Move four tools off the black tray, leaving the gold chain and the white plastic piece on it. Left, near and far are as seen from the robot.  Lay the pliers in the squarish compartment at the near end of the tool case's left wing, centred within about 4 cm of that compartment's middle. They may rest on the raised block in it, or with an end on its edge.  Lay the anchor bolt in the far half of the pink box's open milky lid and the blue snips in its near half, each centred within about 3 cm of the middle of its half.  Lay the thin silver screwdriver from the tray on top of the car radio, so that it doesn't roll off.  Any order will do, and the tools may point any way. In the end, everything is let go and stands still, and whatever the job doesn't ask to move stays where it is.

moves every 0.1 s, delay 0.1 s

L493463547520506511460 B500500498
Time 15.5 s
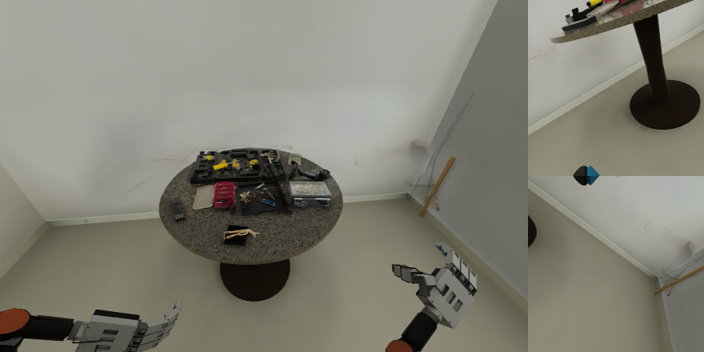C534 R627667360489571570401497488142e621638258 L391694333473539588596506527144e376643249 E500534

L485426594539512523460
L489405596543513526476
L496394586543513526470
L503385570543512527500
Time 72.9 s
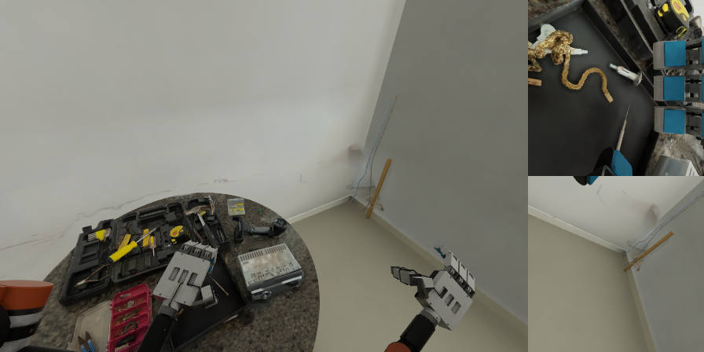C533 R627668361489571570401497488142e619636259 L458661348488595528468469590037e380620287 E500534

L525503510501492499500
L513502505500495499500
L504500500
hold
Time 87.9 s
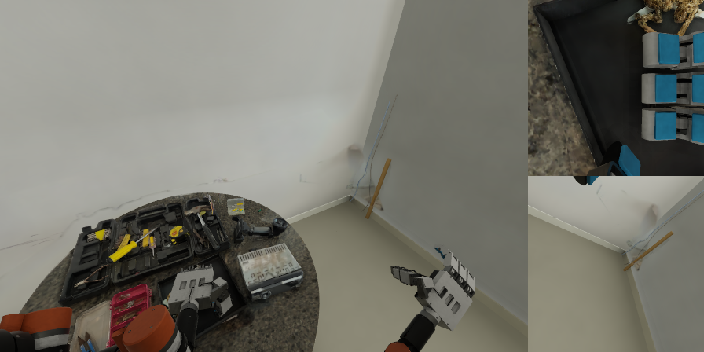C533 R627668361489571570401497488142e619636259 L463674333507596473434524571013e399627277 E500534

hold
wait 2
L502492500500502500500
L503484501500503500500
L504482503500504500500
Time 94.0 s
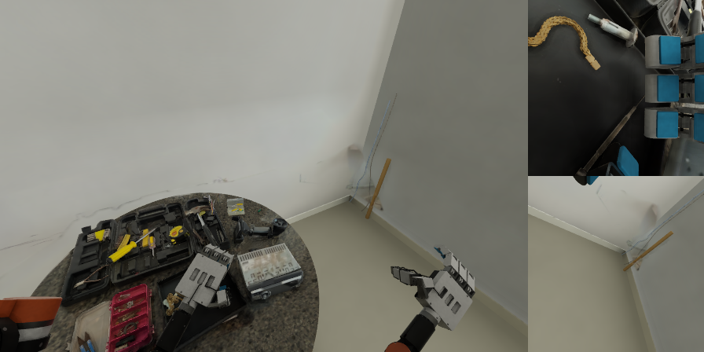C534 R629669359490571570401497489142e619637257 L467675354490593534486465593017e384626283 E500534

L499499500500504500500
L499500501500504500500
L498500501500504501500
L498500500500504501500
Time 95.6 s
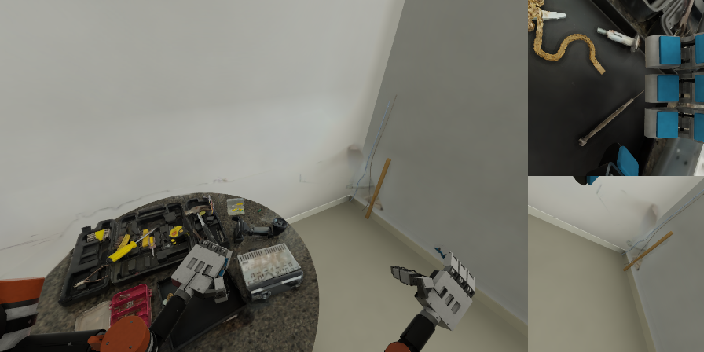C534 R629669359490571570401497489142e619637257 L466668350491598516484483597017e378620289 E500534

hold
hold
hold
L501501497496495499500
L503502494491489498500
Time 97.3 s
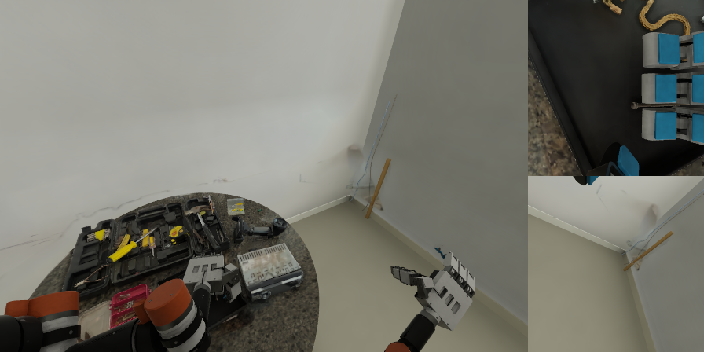C534 R629669359490571570401497489142e619637257 L470673341504596471437525574013e405624283 E500534

L501506499
L500501499
hold
hold
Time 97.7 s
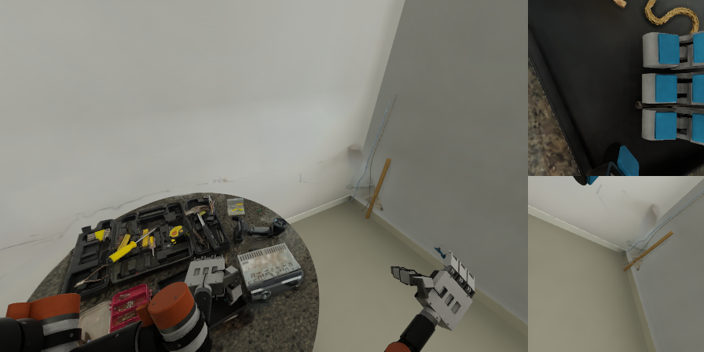C534 R629669359490571570401497489142e619637257 L470675340504596471437525574013e405624282 E500534

hold
L501501500
L501502500
L500502500
L500503500
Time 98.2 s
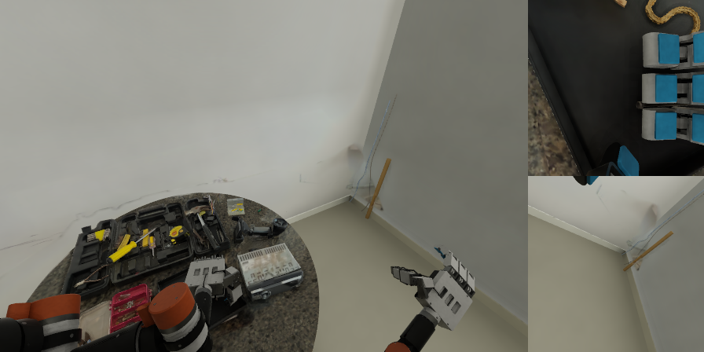C534 R629669359490571570401497489142e619637257 L470676340504596471437525574013e405624282 E500534

L500503500
L500503500
L501503500
L500503500
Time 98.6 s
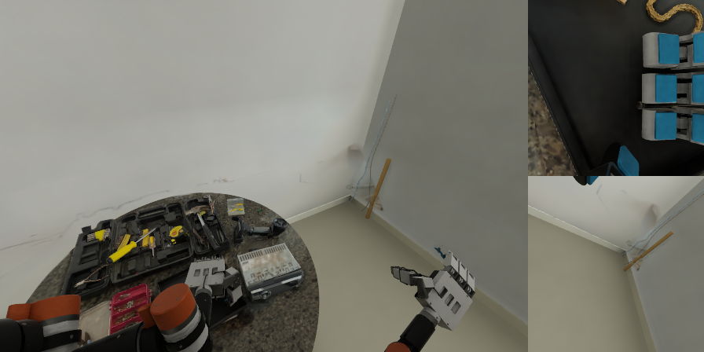C534 R629669359490571570401497489142e619637257 L470677341504596471437525574013e405625282 E500534

hold
hold
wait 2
L500501502499500500496
L500502504
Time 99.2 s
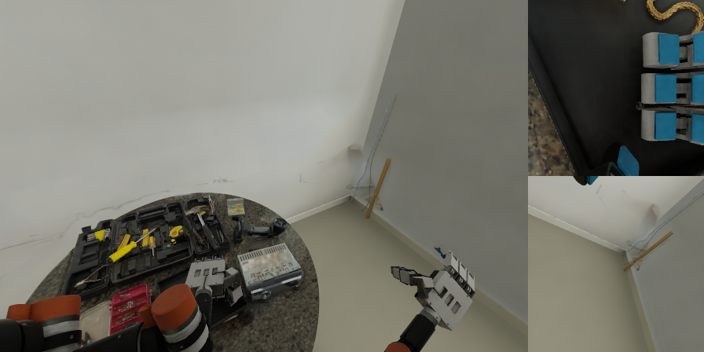C534 R629669359490571570401497489142e619637257 L470677341504596471437525574012e405625282 E500534

L499503506497500500500
L498504508496500499500
L498504508497500499491
L498504505497500500492
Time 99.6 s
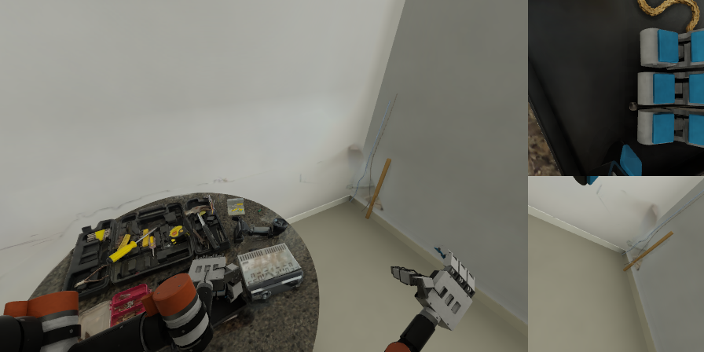C534 R629669359490571570401497489142e619637257 L470678344505594467438529573003e405623283 E500534

L499503503497499500500
L500500500500500500500 B500500500
L500500500500500500500
L500500496
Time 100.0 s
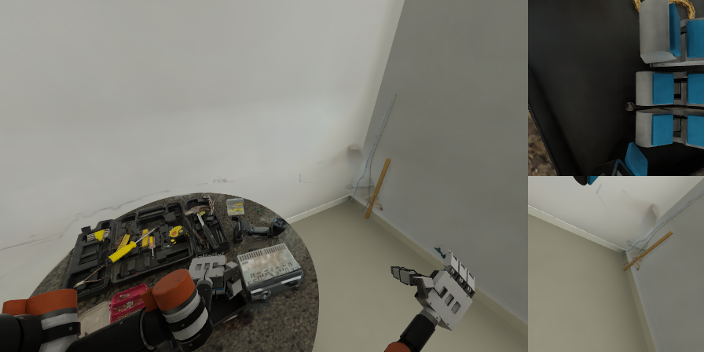C534 R629669359490571570401497489142e619637257 L470678344505594466438530572000e405623284 E500534

L501498496
hold
hold
hold
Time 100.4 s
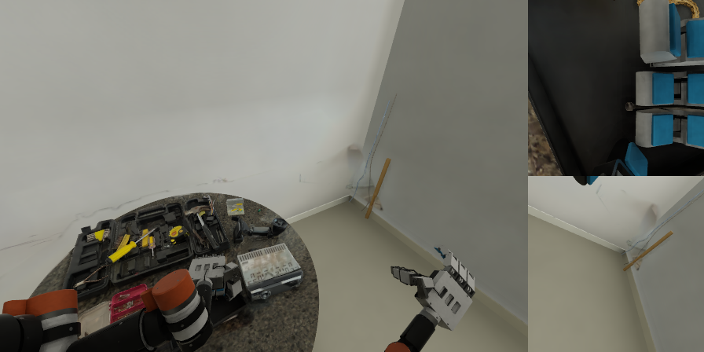C534 R629669359490571570401497489142e619637257 L470678343505594465438530572000e405623284 E500534

L500499500
L500497500
L500496500
L500496501
L500496501
L500496500
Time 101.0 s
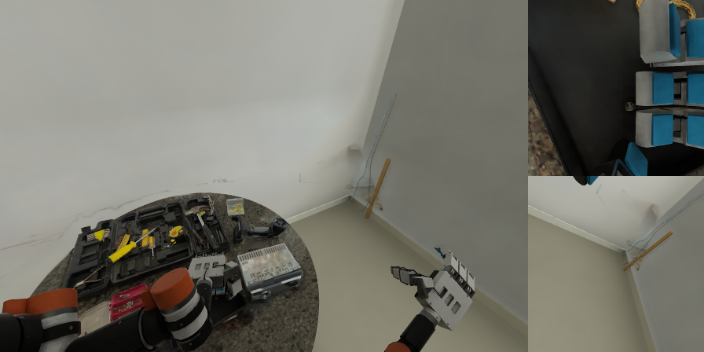C534 R629669359490571570401497489142e619637257 L470676343505594465438530572000e405623284 E500534

hold
hold
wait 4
L500491500501503500500
L500482500501506500500
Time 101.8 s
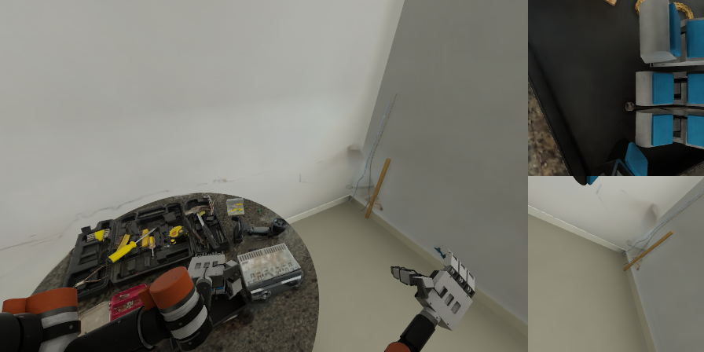C534 R629669359490571570401497489142e619637257 L470675343505594465438530573000e405622285 E500534

L501480502501507500500
L503479503502507500500
L508478505502508500500
L513476508502509500500
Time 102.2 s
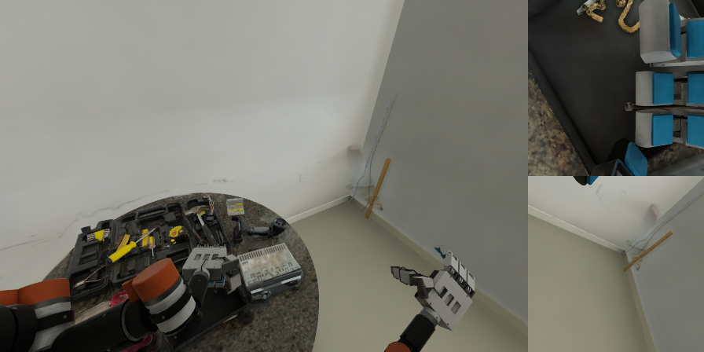C534 R629669359490571570401497489142e619637257 L471666344501594467447529580000e401620289 E500534

L521481511502509500500
L528488512502510500500
L532494513501511499500
L534499513501510499500
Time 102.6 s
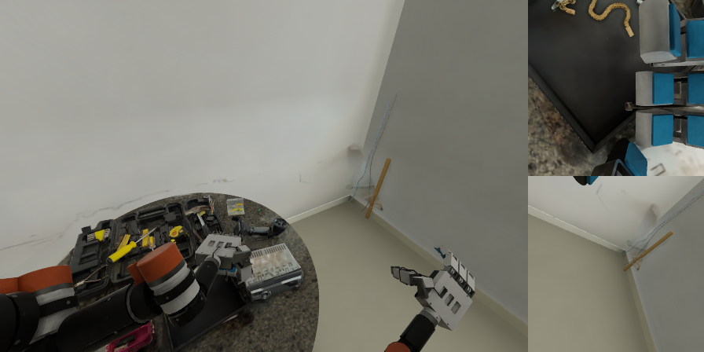C534 R629669359490571570401497489142e619637257 L482659348496595469460526588000e404615293 E500534

L535501513501509500500
L536501513501510500500
L534501512500509500500
L532501511500509500500
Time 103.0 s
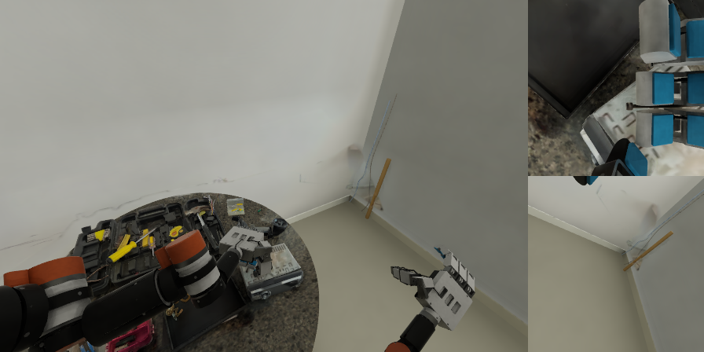C534 R629669359490571570401497489142e619637257 L497660354491596472474525593000e413610294 E500534

L526500510500507500500
L519500507500505500500
L511500503
L502500501
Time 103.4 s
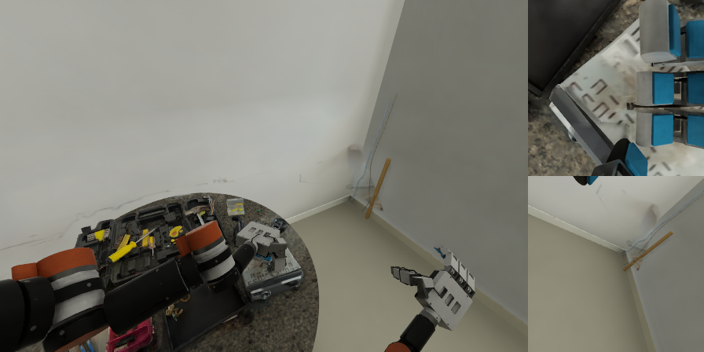C534 R629669358490571570401497489142e619637257 L507660357489596473483525595000e420604294 E500534

L500500500
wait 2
L499502498498502500500
L498505497496505501500
L498505497495505502500
